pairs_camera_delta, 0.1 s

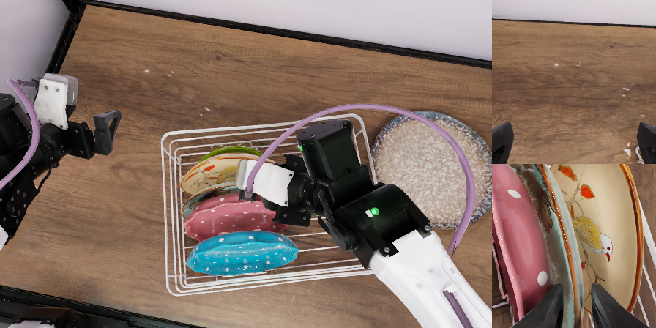R 32 36 598, -54 -5 84, 19 -98 6, 20. L -273 -93 630, 29 -57 77, 96 22 -19, 88. Camera 758, 0 -31 -95

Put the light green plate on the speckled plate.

R: rotation rx=-0.1 ry=+0.0 rz=+0.0 grip=-20 | L: position x=+0 y=+0 z=+0 rotation rx=+0.1 ry=+0.0 rz=+0.0
